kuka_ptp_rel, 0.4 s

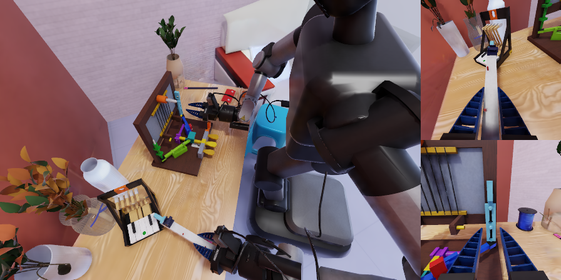R joints -36 -33 86 -79 63 79 38, 477 -154 136, 100 -1 1, -1 -100 0, 34. L joints 44 53 -3 -105 33 -18 95, 272 420 121, 91 -10 -40, -21 -95 -23, 26. Camera 220 458 796, 13 -55 -83, -97 -22 -1

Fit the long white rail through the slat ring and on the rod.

R: GRIP(33.4)
L: PTP_REL {A1 4.37, A2 -1.03, A3 -4.88, A4 -2.78, A5 -3.61, A6 -9.92, A7 11.34}
L: GRIP(0.0)
